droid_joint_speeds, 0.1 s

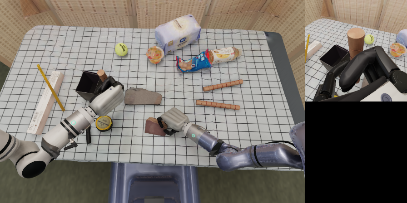R joints 44 -99 3 -83 -70 43 -7, 294 -36 7, -33 51 -80, 83 56 2, 10, tips -5 96 111, -20 107 139, -22 77 84, -37 81 73, -51 82 59. L joints -61 -74 23 -112 72 86 106, 409 172 224, 80 28 -54, 33 -94 1, 22, tips -4 93 120, 16 115 145, 16 79 82, 31 83 70, 47 86 60. Camera 142 7 739, 36 1 -93, 1 -100 -1

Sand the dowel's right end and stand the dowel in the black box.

[0.00, 0.00, 0.00, 0.00, 0.00, 0.00, 0.00, 0.89, 0.000, 0.000, 0.000, 0.000, 0.000, 0.000, 0.000, 0.000, 0.000, 0.000, 0.000, 0.000, 0.000, 0.000, 0.000, 0.00, 0.07, -0.04, 0.00, -0.13, -0.01, 0.01, 1.00, 0.000, 0.000, 0.000, 0.000, 0.000, 0.000, 0.000, 0.000, 0.000, 0.000, 0.000, 0.000, 0.000, 0.000, 0.000]
